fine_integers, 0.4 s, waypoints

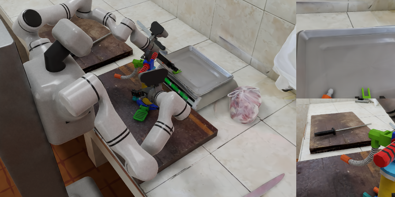R 291 -61 197, 17 86 -49, 98 -19 0, 61. L 543 44 133, 64 -19 -75, -20 -98 7, 35. Camera -221 -833 1010, 42 60 -68, 82 -58 0
29100,-6140,19742,-17523,-14375,-10221,6098,54286,4438,13323,28001,-2444,10532,3515

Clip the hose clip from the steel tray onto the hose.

29100,-6140,19742,-17523,-14376,-10219,6200,54638,4180,12147,28020,-2423,10497,3532
